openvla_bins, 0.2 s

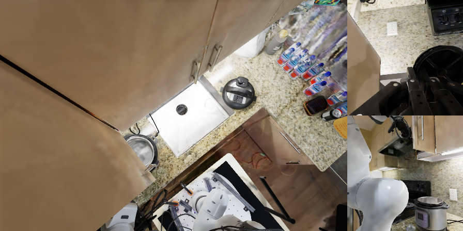R -222 245 798, -32 -42 85, -89 45 -11, 8. Camera 1690, 0 -22 -98

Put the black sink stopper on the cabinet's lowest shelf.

112 110 132 128 128 128 0
